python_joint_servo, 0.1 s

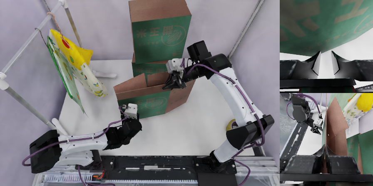R joints 24 95 107 -72 -62 -67, 266 -41 340, -14 90 -40, 96 23 17, 2. L joints -64 64 24 2 -49 -30, 220 112 109, 90 -14 -42, -16 -99 -1, 36. Camera -147 24 953, 53 5 -85, 3 -100 -5
right.servo_j([0.415, 1.650, 1.866, -1.257, -1.080, -1.178])
right.gripper.move(0.002)
left.servo_j([-1.120, 1.126, 0.423, 0.034, -0.860, -0.517])
left.gripper.move(0.036)

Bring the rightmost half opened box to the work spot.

right.servo_j([0.413, 1.670, 1.884, -1.285, -1.083, -1.183])
right.gripper.move(0.000)
